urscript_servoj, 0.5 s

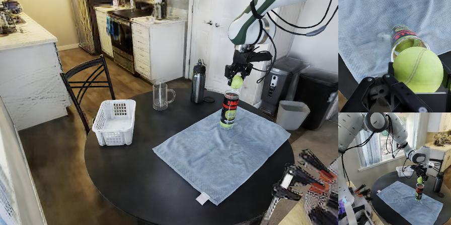R joints -16 45 -3 -96 8 142 -8, 648 -220 276, 4 3 -100, 27 96 3, 65. Camera 63 635 744, 67 -51 -55, -60 -80 1
servoj([-0.2845, 0.7919, -0.0532, -1.6677, 0.1426, 2.4793, -0.1356])
rq_move(68)

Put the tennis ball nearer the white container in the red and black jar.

servoj([-0.2483, 0.8196, -0.0823, -1.6037, 0.1122, 2.4135, -0.0867])
rq_move(185)
